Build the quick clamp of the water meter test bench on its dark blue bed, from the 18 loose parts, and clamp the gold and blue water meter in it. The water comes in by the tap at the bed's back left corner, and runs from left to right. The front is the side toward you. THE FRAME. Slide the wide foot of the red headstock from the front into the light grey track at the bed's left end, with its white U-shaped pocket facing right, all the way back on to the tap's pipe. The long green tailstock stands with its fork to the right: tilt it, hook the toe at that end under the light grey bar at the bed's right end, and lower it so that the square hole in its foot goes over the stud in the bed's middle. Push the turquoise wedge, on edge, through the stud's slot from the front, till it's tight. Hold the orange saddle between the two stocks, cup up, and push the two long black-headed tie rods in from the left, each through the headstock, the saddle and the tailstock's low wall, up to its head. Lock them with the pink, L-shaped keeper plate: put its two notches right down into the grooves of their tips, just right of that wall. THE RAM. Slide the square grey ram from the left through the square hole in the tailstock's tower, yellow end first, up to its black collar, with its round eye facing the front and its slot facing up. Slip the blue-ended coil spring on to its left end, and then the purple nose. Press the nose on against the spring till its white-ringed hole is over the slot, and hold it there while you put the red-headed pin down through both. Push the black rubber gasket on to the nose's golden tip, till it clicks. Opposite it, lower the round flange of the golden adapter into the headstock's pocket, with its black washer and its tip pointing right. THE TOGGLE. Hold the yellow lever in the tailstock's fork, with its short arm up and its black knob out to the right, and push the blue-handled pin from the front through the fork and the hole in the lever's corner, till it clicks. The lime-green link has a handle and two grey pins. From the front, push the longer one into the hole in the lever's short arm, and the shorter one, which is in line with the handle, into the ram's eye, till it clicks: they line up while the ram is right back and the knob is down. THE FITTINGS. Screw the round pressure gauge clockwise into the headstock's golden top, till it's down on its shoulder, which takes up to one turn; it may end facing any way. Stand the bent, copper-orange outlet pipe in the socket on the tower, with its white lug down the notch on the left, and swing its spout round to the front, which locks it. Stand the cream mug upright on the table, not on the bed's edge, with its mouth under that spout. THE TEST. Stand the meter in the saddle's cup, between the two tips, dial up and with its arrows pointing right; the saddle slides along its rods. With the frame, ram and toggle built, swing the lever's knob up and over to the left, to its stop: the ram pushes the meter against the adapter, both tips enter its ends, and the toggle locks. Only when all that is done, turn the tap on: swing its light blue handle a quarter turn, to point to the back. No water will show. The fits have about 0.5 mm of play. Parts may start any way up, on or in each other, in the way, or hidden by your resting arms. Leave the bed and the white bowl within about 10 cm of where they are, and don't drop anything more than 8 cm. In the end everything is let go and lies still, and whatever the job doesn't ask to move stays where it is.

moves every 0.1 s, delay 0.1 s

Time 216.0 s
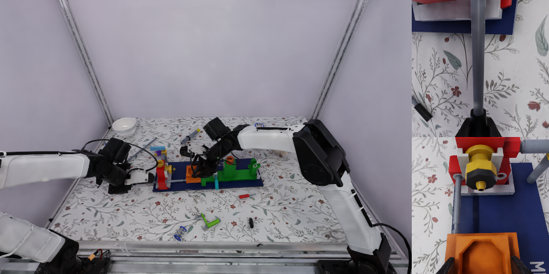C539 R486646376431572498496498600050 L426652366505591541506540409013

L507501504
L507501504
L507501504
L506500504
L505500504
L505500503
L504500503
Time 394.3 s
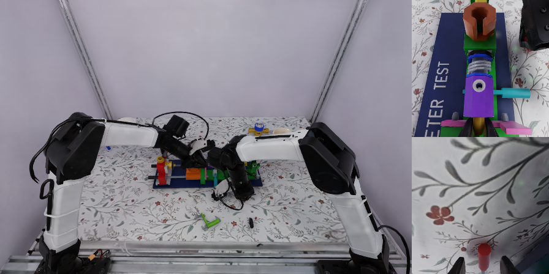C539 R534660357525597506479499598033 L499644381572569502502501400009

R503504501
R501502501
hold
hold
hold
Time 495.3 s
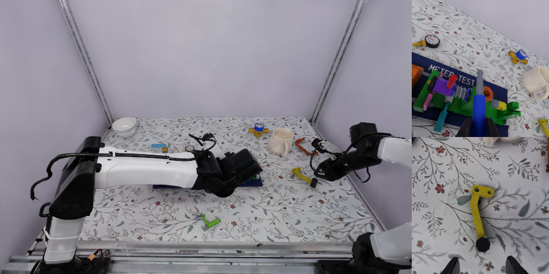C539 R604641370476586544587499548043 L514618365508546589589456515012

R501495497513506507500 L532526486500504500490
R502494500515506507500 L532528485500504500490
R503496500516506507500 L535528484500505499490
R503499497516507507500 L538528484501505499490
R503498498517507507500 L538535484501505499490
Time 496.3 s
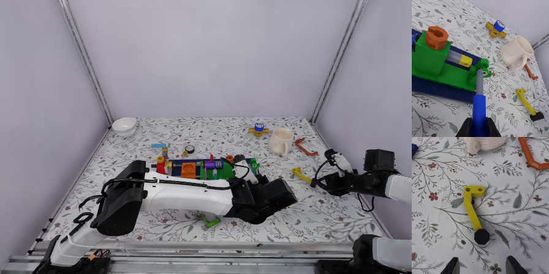C539 R606645365476570568594501533043 L539630354521544588586450505012

R502498505510502502500 L517526492
R501498505509502502500 L514528493500503502490
R501496504508502501500 L512527493500502502490
R500500503507501501500 L510526494500502502490
R498503502505500502500 L509525494500502503490
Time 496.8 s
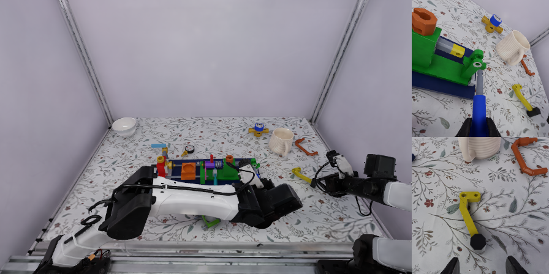C539 R607646366477564573595500530043 L543633353522543588585448504012

R497505502504500502500 L509526494500502503490
R496506502503499502500 L508526494500502503490
R496505501503499501500 L508525495500502503490
R497503501504499501500 L506523495500502503490
R497501501504499501500 L505520495500502503490
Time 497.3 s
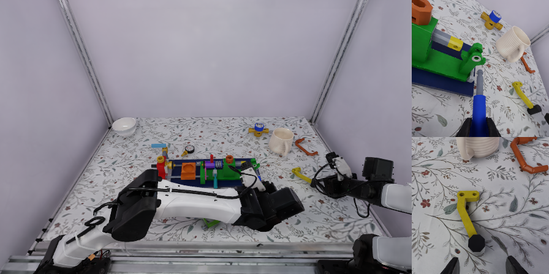C539 R607648366478563574596500529043 L545636353523543587585448503012

R497500500503499501500 L504519495500502503490
R497499500503499501500 L504519496500502504490
R496499499 L503519495500502504490
R496499499 L503518496500502504490
R497499499 L501513497500502504490
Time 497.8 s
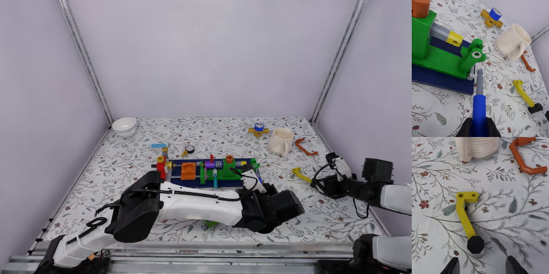C539 R607649366478562575596500528043 L545638352523543587585448503012

R498498500 L501506499
R499497501 L500501500
R499498500
hold
hold
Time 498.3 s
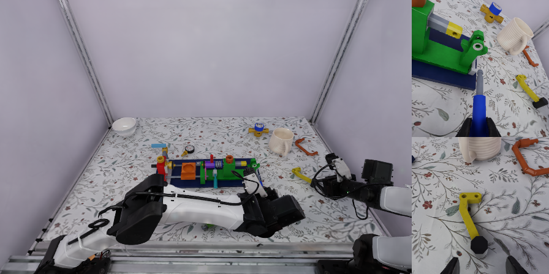C539 R606649366476561576596500529043 L546641351524543587587450501012

hold
hold
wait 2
R503493494
R506485488501501499500
R505488488
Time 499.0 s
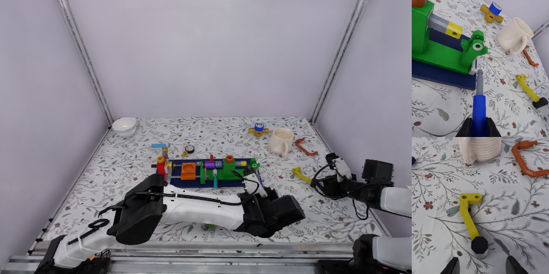C539 R606647366477560577596500529043 L546641351524543587587450501012

R502496491500501498500
R498510494496499500500
R496518495494499500500
R497518497494499500500
R497517499495499500500
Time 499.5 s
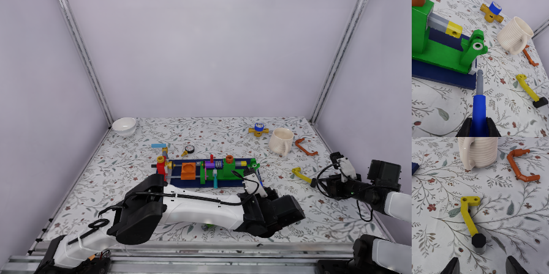C539 R607645364477558578596499529043 L546641351524543587587450501012

R500511500
R503507501
R504504501
R504504501
R504504500
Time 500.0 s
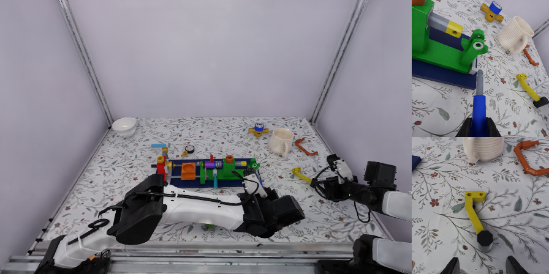C539 R605647364476560576595501530043 L546641351524543587587450501012

R503504500
R503504500
R503503500
R502501500
hold
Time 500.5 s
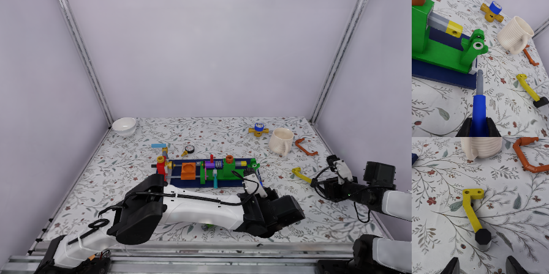C539 R606648364477561576596501529043 L546641351524543587587450501012

hold
hold
hold
R500504506502500499500
R500508512503501499500
R499513515503500499500
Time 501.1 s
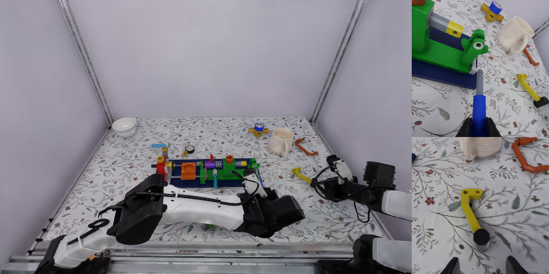C539 R606649364478561576596499529043 L546641351524543587587451501012

R498513515503500499500
R499507515504501499500
R499503515505501500500
R499502513504502500500
R500501509503502501500
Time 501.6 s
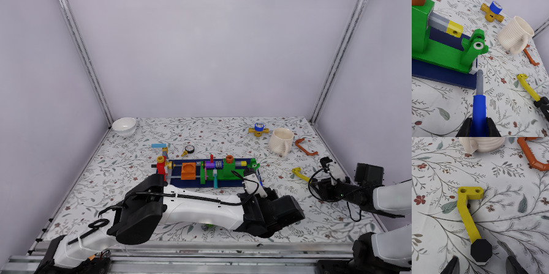C539 R605655368477561576595497531044 L546641351524543587587451501012

R499502506
R498504504500501502500
R497507502499501503500
R496507501498501503500
R498503502
